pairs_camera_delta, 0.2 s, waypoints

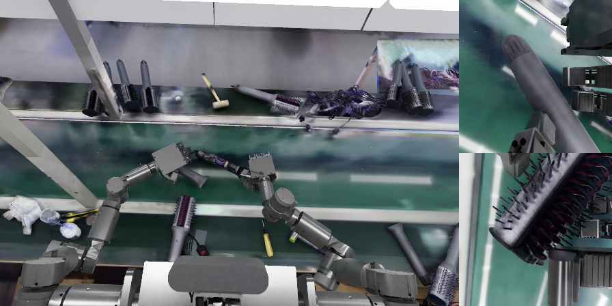R 119 106 1283, 0 59 81, -43 73 -53, 84, tips -59 -42 149, -87 -146 147, -51 -145 140, -6 -90 63. L -209 55 1258, -12 41 90, 51 -76 41, 29, tips -56 88 123, -63 131 123, -32 136 121, -11 105 33. Camera 1227, 2 -48 -87

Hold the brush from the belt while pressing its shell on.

R: position x=+2 y=+4 z=-1 rotation rx=+0.4 ry=-1.2 rz=-2.3 grip=-34 thumb thumb_x=+0 thumb_y=+0 thumb_z=+0 index index_x=+0 index_y=-1 index_z=+0 middle middle_x=+0 middle_y=+0 middle_z=+0 ring ring_x=+0 ring_y=+0 ring_z=+0 | L: position x=+9 y=-1 z=-4 rotation rx=+0.0 ry=-0.9 rz=-1.8 grip=-2 thumb thumb_x=+0 thumb_y=+0 thumb_z=+0 index index_x=+0 index_y=-1 index_z=+0
